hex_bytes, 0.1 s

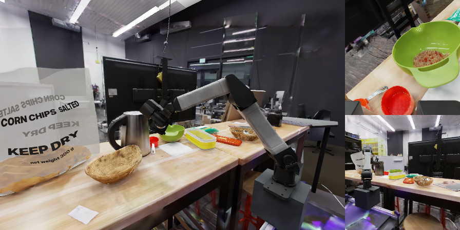R -77 206 678, -9 32 94, 90 43 -6, 16. Camera 327, 0 17 99, 100 -3 0

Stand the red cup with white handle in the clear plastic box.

7DB8078AA82180A826BB0
